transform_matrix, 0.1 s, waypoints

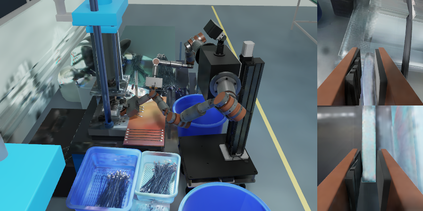R 332 -508 -78, 15 48 -87, 97 -22 5, 13. L 588 -98 32, 78 -14 -61, -5 -99 16, 11. Camera 492 1561 1219, -8 -82 -56, -99 10 0
right matrix: 0.168 0.975 0.149 0.332 0.851 -0.219 0.478 -0.508 0.498 0.046 -0.866 -0.078; gripper: 0.013
left matrix: 0.629 -0.054 0.775 0.588 0.092 -0.985 -0.144 -0.098 0.772 0.162 -0.615 0.032; gripper: 0.011

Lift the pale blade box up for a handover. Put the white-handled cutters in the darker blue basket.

right matrix: 0.159 0.976 0.146 0.331 0.857 -0.210 0.471 -0.505 0.491 0.050 -0.870 -0.055; gripper: 0.000
left matrix: 0.634 -0.055 0.771 0.603 0.092 -0.985 -0.146 -0.087 0.768 0.164 -0.619 0.032; gripper: 0.000
